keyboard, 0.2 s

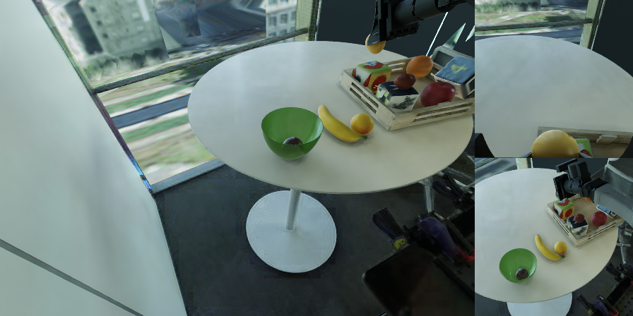R 383 282 707, -20 48 85, 97 -2 24, 49. Camera 457, -7 72 69, 100 9 0

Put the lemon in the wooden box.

> d25 r1 w9 q1 l1 x4
